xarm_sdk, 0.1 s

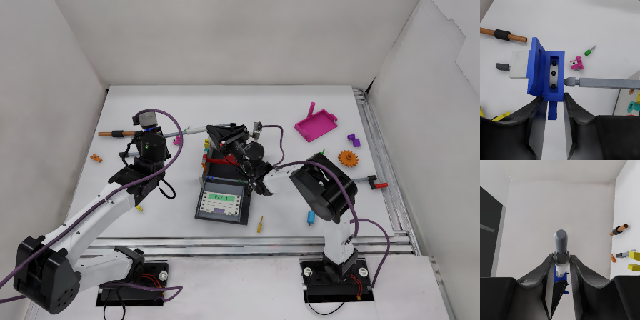R 403 69 210, 83 54 12, 12 4 -99, 16. L 348 241 216, 91 24 -34, 26 -97 1, 20. Camera -170 -14 946, 53 -1 -85, -1 -100 0
right.set_servo_cartesian([402.8, 69.0, 209.8, -83.2, -1.8, -57.1])
right.set_gripper_position(143)
left.set_servo_cartesian([347.6, 240.6, 215.6, 178.7, -70.1, 16.4])
left.set_gripper_position(180)

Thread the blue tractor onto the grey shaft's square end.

right.set_servo_cartesian([402.8, 69.1, 209.8, -83.1, -1.8, -57.0])
right.set_gripper_position(0)
left.set_servo_cartesian([344.9, 241.5, 208.2, 180.2, -69.3, 14.9])
left.set_gripper_position(0)
